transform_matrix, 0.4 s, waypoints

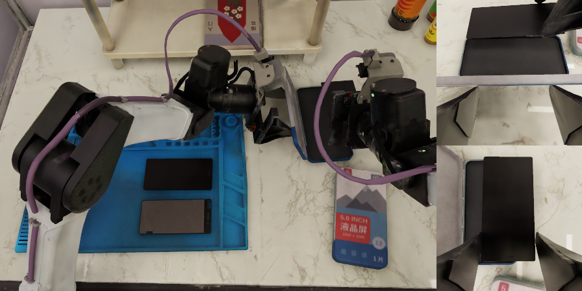R 364 -209 82, 80 8 -59, 10 -100 0, 67. L 398 -90 61, 9 -97 -24, -99 -10 1, 85. Camera 1 1 701, 45 6 -89, 3 -100 -5
right matrix: 0.591 0.096 0.801 0.364 0.059 -0.995 0.075 -0.209 0.805 0.003 -0.594 0.082; gripper: 0.067
left matrix: 0.037 -0.995 0.093 0.398 -0.242 -0.100 -0.965 -0.090 0.970 0.013 -0.244 0.061; gripper: 0.085

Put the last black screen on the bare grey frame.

right matrix: 0.558 0.094 0.824 0.375 0.059 -0.996 0.073 -0.271 0.828 0.007 -0.561 0.116; gripper: 0.055
left matrix: 0.025 -0.997 0.075 0.398 -0.185 -0.078 -0.980 -0.092 0.982 0.010 -0.186 0.084; gripper: 0.086
